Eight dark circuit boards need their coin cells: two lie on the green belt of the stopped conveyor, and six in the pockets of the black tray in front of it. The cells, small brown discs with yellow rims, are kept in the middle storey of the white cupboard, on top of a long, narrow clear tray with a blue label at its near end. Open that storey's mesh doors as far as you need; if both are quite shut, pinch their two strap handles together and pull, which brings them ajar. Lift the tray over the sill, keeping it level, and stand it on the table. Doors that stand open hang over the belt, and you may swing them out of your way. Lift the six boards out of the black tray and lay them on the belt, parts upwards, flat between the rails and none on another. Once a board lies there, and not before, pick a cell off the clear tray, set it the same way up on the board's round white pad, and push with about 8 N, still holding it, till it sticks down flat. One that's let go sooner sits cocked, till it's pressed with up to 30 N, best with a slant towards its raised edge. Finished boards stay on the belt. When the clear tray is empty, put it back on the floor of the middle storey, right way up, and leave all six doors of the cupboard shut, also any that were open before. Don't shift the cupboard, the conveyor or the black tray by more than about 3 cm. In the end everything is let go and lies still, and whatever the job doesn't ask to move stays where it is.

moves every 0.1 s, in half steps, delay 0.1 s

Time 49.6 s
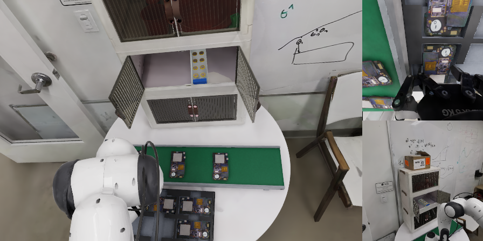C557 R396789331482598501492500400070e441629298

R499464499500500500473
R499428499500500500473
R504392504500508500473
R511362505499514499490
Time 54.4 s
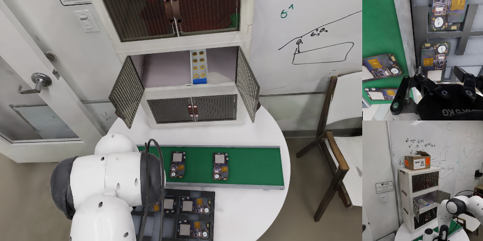C557 R394783335484599501488499401081e444624297

hold
hold
hold
hold
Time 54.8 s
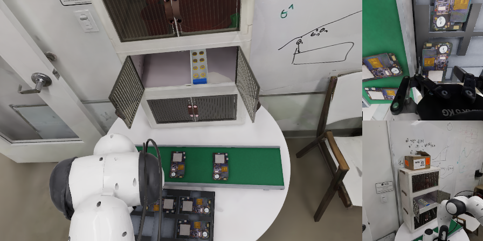C557 R394783336484599502489500401081e443624298

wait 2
R499506499
R499514499
R499522499
R499528501499500501500
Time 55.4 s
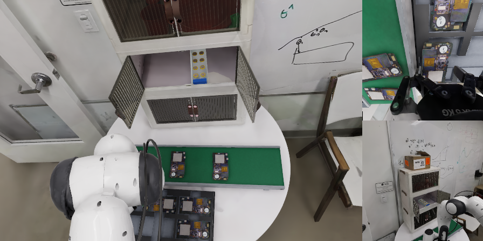C557 R394784335483599502489500401081e443625298

R500522503e506524506
R499514504
R499508504
R499502504
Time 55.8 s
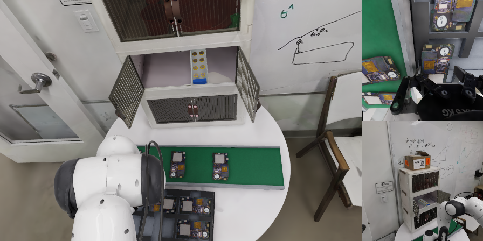C557 R394787335483599501489500401081e443627298

hold
hold
hold
hold
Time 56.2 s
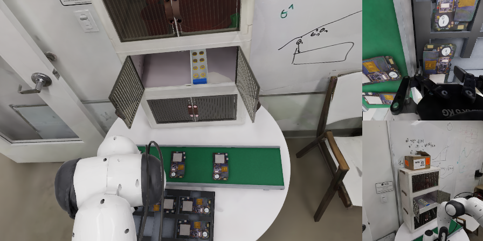C557 R394787336483599502489500401081e443628298

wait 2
R499500499499500501460
R499500499499500501460
R501500499500500500462
R501502496499500499472
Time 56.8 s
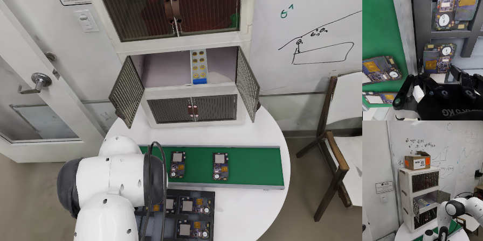C557 R394787336482598502489500401068e444628298

R501464496499500499473
R501426496499500499473
R519402515499522499490
R540386530499542496490
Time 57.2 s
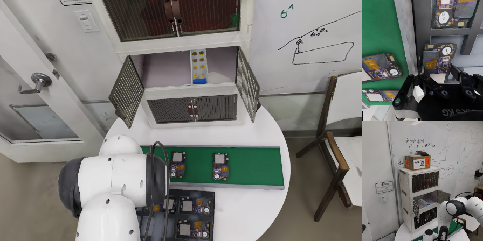C557 R393784337481598502488499401068e445626298

R566406547497568494490
R576432551497586494490
R579458554496596496490
R577474558497600497490
